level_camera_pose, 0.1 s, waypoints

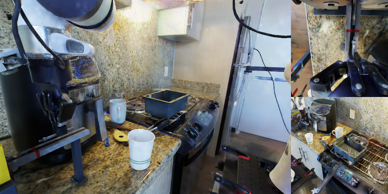R -200 168 307, 1 100 0, -83 0 56, 5. Camera 319, 1 25 97, 100 -3 0
R450542327501600500417500556005

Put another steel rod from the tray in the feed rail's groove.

R450542327501600500417501556000
